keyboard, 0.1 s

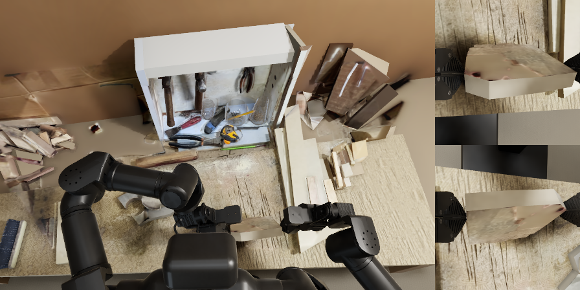R 235 1070 271, -37 93 3, -5 -6 100, 0. L 34 1075 250, 35 94 6, 5 4 -100, 0. Camera 1223, 0 88 48, 100 -1 0

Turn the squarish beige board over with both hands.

R> r1 k1 L> r2 w2 k1
